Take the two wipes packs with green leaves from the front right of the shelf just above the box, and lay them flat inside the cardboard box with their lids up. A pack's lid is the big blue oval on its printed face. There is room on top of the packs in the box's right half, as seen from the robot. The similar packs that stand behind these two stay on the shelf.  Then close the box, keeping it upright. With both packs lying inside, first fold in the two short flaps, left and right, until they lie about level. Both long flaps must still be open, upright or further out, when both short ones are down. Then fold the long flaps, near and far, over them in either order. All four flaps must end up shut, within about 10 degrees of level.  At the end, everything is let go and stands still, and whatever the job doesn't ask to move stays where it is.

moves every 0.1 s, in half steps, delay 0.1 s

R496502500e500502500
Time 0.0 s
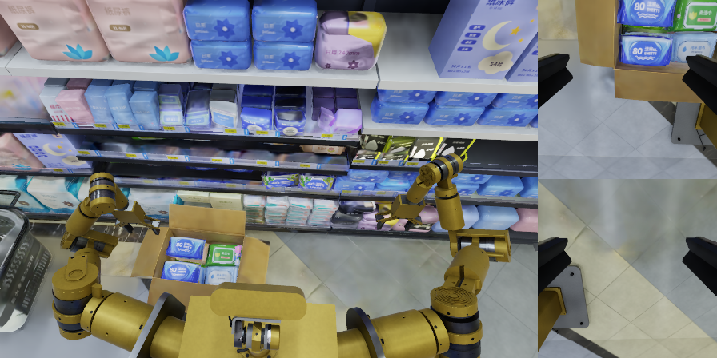C556 R617789380501600500600499493092e649737342 L377788377500600502600500494091e339742352

R482504505500494504500e496504500 L504498502
R468508508501486510500e492510501 L504498502
R457512511503480514500e490516499 L504500502
R443518514503476516500e486520497 L504500502
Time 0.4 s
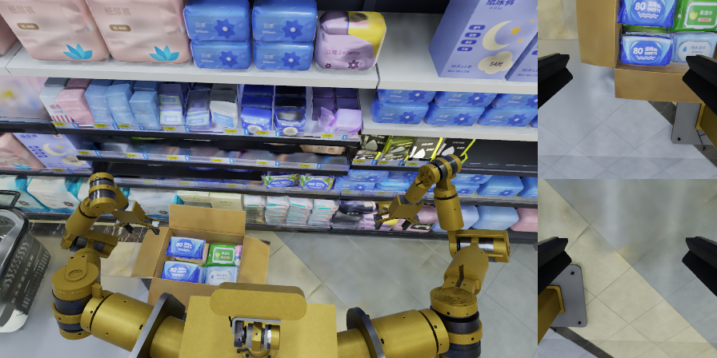C556 R614791381498600500600502499092e648739341 L377788377500600502600500494091e339742352

R429520515503472520500e482524497
R417522515506468524500e480528495
R407522514508466526500e478532493
R399522512510464527500e473536492
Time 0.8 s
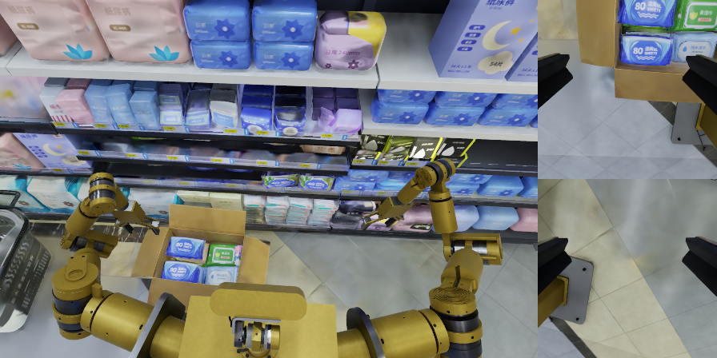C556 R597796385481598503595517525092e644745340 L377788377500600502600500494091e339742352

R391518513512462531500e471538490
R385514513512462533500e469540486
R381510514516464535500e467542484
R377502516520466537500e467546478
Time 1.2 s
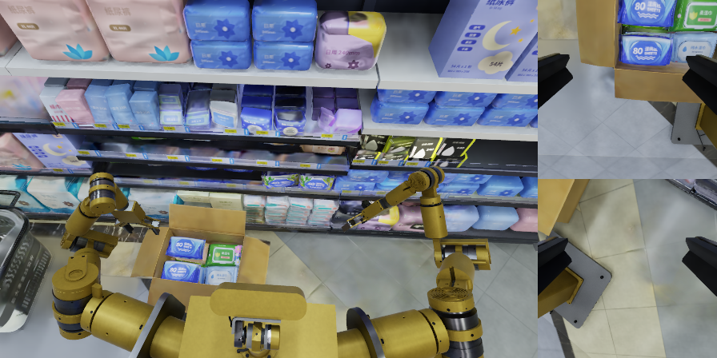C556 R578799389461592505581531550092e640752337 L377788377500600502600500494091e339742352

R381498516522468539500e466546476
R383490517524470539500e466546472
R391486519526476538500e464546470
R399478524530480538500e464546464
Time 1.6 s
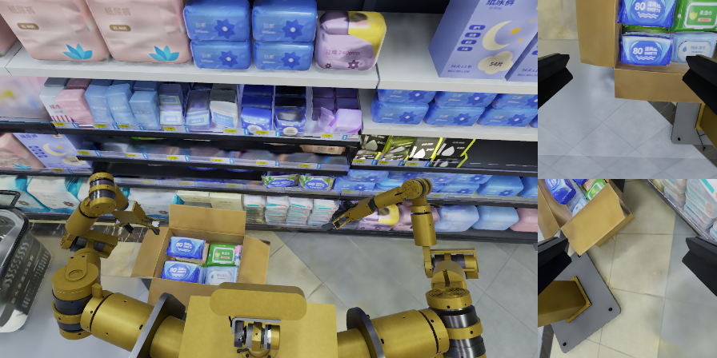C556 R551797394434574509553537576092e632762331 L377788377500600502600500494091e339742352

R410476530532486536500e464544462
R422474535532490534500e463542460
R436474538534496532500e463540458
R451476543534502530500e463540454
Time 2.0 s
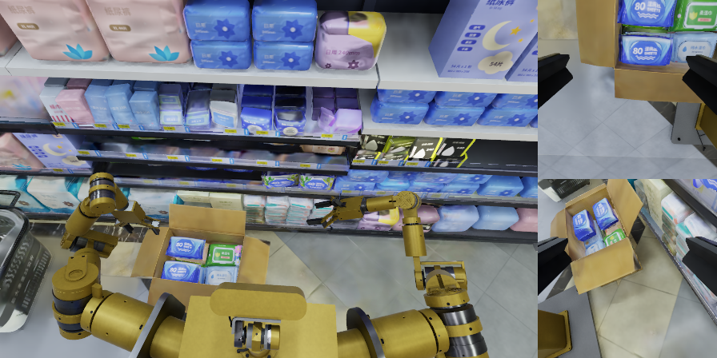C556 R536792401419555518539528588092e626769325 L377788377500600502600500494091e339742352

R465482546532506526500e463536454
R481486551529512522500e465532454
R495492552529516518500e465530452
R507500550527518514500e467528452
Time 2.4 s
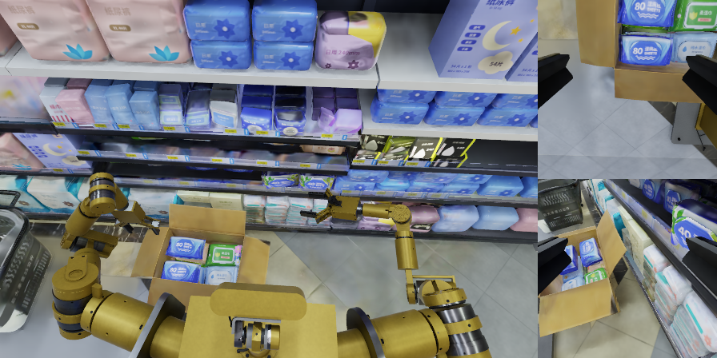C556 R531788414413532537541508591092e619777314 L377788377500600502600500494091e339742352

R519508549525520510500e469524454
R529516546522522507500e469520456
R537522542518522505500e471518458
R540528536514522503500e473516460
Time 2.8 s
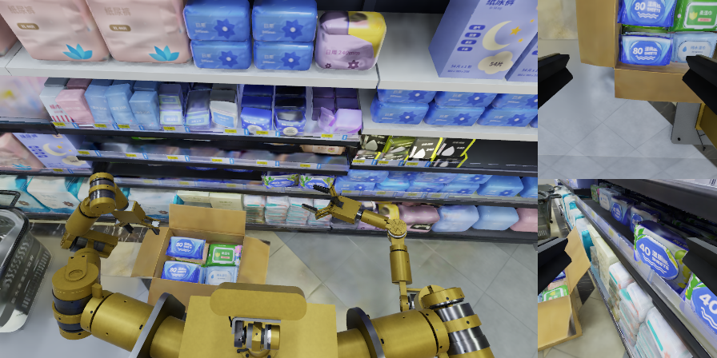C556 R537791424418520554554494584092e613781305 L377788377500600502600500494091e339742352

R542530531512522499500e476512463
R542532525510520497500e478510465
R539532522508518498500e480508471
R535530516506516498500e484506475
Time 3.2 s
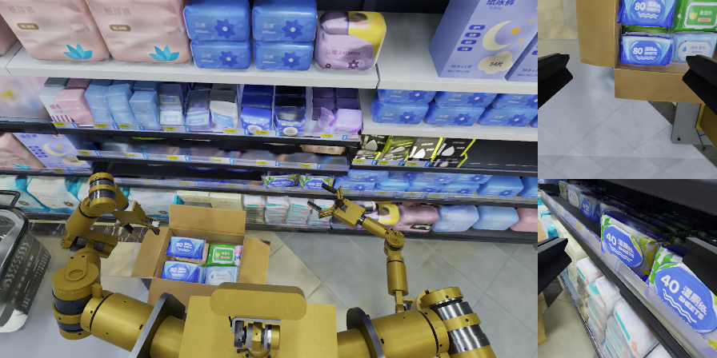C556 R546797430428516567566485574092e610784299 L377788377500600502600500494091e339742352

R527524510504512498500e487504479
R520518507502510498500e489504487
R512508505500506500500e492502493
Re496500498
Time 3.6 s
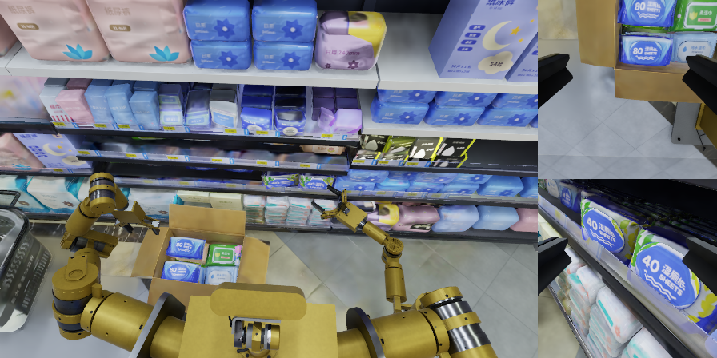C556 R551802431433517572570482569092e608784295 L377788377500600502600500494091e339742352

R500498504
R498496504
R498496502
R498496502
R498496502
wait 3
R497500510
R491502521502500502500
R488500525
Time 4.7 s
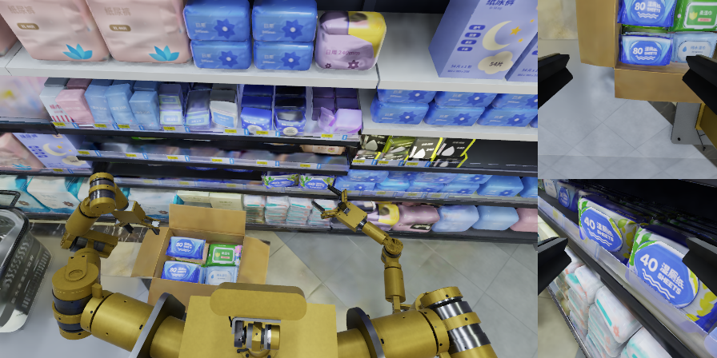C556 R551802433433516573571483569092e607784296 L377788377500600502600500494091e339742352

R486500525500500504500
R488498525
R488498525500502504500
R488498525
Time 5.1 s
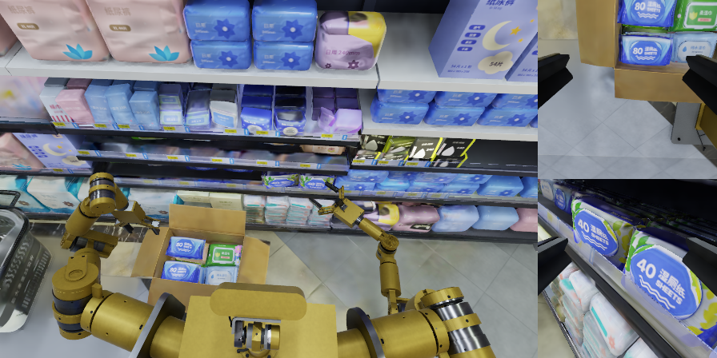C556 R548803438433514573571484568092e604783302 L377788377500600502600500494091e339742352

R486500525
R488498525500500502500
R488498525
R488498525500500504500
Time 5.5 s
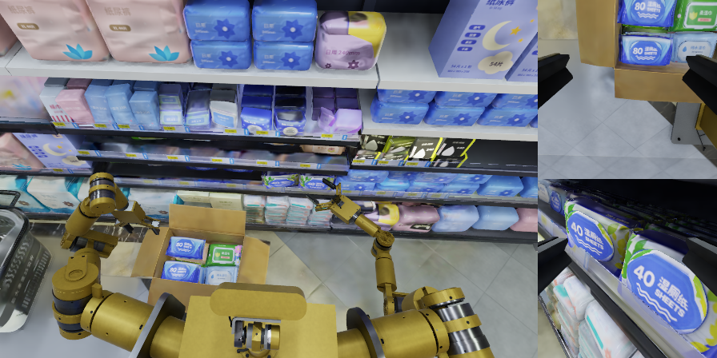C556 R546803442433514573572485568092e601782306 L377788377500600502600500494091e339742352

R488498525
R493498516
R493496514
R493498516
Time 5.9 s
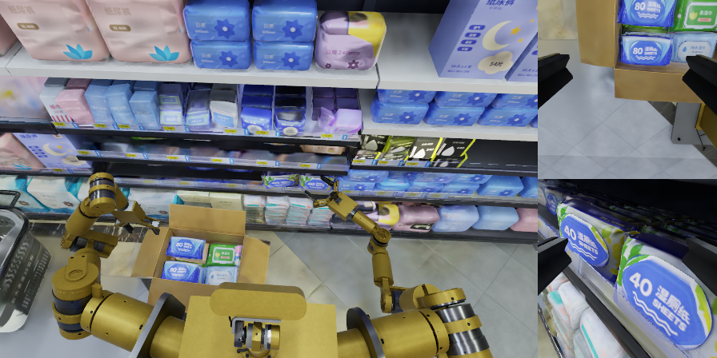C556 R544803447433513573572486568092e599780311 L377788377500600502600500494091e339742352

R493498516
R493498514
R493498514
R493498512
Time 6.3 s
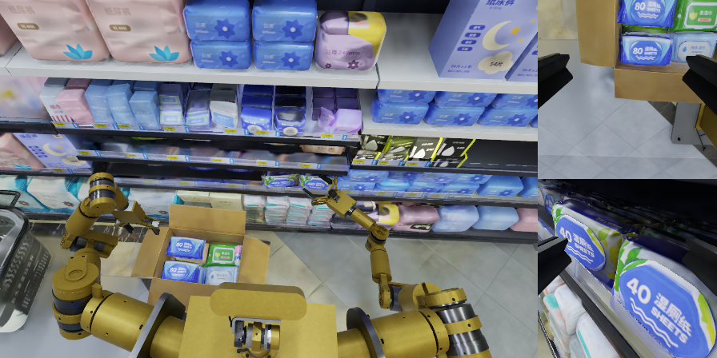C556 R543803450433513573572486568092e598779314 L377788377500600502600500494091e339742352

R495498512
R497498508
R498502504
R498506504
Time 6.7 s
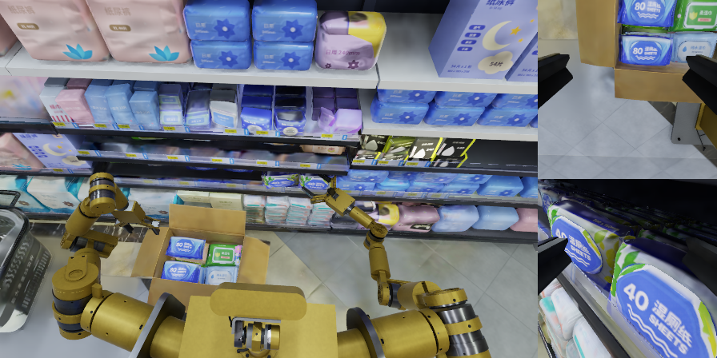C556 R542803451433513573572485568092e598778316 L377788377500600502600500494091e339742352

R498508504
R498506504
R498504504
R498504504
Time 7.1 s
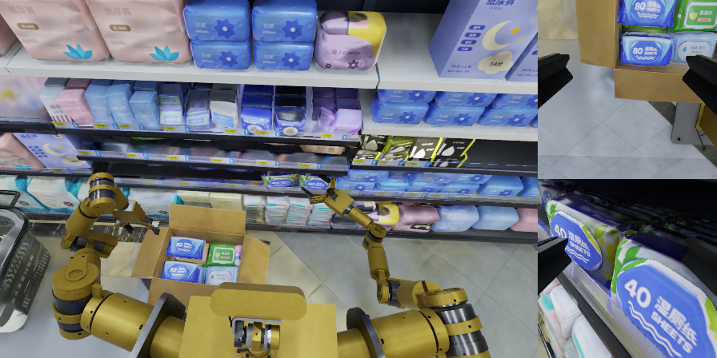C556 R542805452433513573572485568092e597777317 L377788377500600502600500494091e339742352

hold
R500502500
R500504500
R500504500
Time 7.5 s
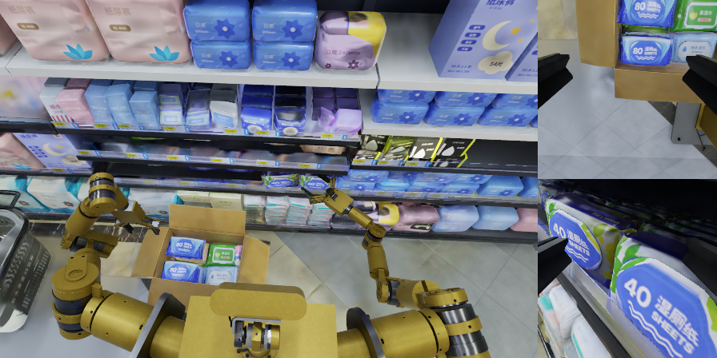C556 R541806452433512573572485568092e597777317 L377788377500600502600500494091e339742352

R500504500
R500504500
R500506500
R500506500
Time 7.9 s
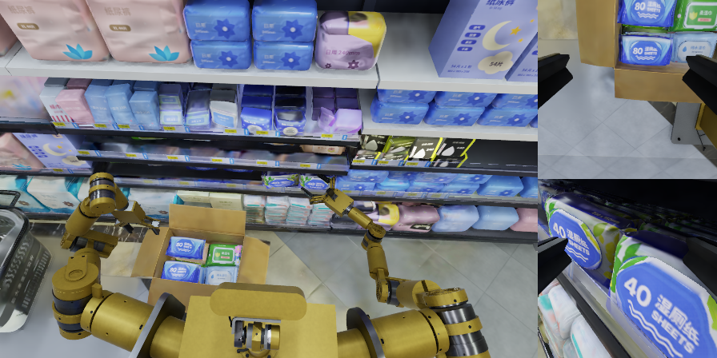C556 R541806452433512573572485568092e597776318 L377788377500600502600500494091e339742352

R500506500
R500506500
R500506500
R500506500
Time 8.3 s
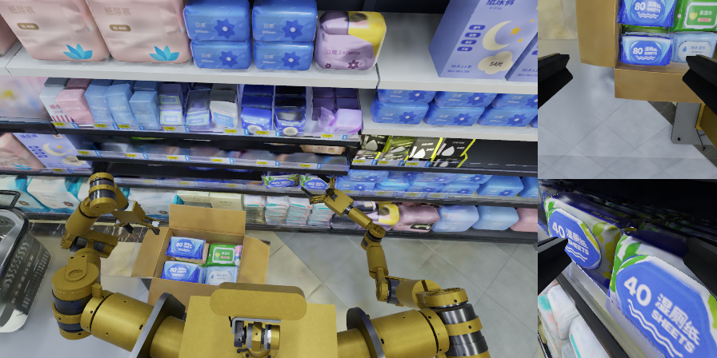C556 R541806453433512573572485568092e596776318 L377788377500600502600500494091e339742352

hold
hold
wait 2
R502508498
R502516494
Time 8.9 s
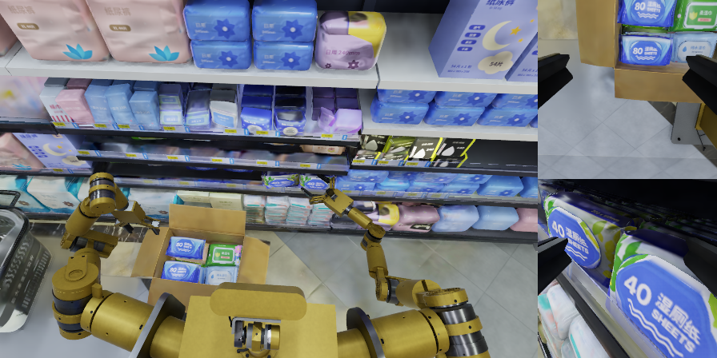C556 R541807453433511573572484568092e596776318 L377788377500600502600500494091e339742352

R501516486498500498500
R499510482
R499510478496500498500
R498510476494500496500
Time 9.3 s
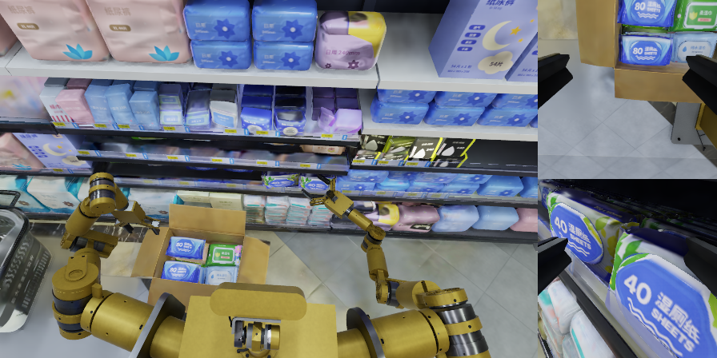C556 R542807450433513574572483568092e597778315 L377788377500600502600500494091e339742352

R498510474494500496500
R498508476
R498508476496500496500
R498510476494500496500
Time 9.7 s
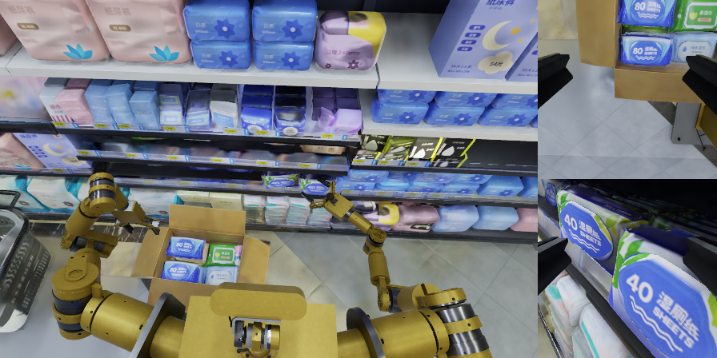C556 R541807446434516574572483568092e598780310 L377788377500600502600500494091e339742352

R496512476494498494500
R499514478492498493500
R499514478491498491500
R499516480491500489500
